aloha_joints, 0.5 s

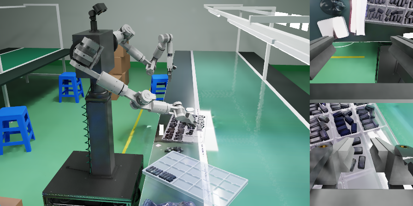R joints 149 -95 -127 -21 76 38 -57, 579 86 75, 29 66 -69, 91 -41 0, 24. L joints 49 67 -84 -111 -49 139 -49, 400 481 299, 2 -1 -100, -1 -100 1, 74. Camera 511 -1775 923, -10 93 -34, 99 10 0
[0.854, 1.169, -1.467, -1.944, -0.863, 2.428, -0.861, 1.00, 2.606, -1.651, -2.219, -0.364, 1.335, 0.661, -0.990, 0.33]

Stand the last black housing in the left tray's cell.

[0.857, 1.165, -1.470, -1.944, -0.864, 2.427, -0.858, 1.00, 2.548, -1.582, -2.209, -0.464, 1.330, 0.682, -0.972, 0.34]
